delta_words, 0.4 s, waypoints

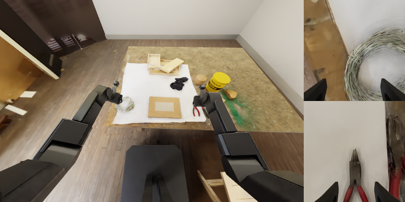R 324 575 314, 1 95 30, 100 0 -4, 43. L -251 566 336, 8 97 24, 95 0 -30, 65. Base. Camera 617, 0 86 50, 100 0 0

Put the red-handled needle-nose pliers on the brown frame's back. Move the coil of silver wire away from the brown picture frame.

R left 2 down 10 open 1 L left 4 down 12 ccw 1 open 1 B500500500
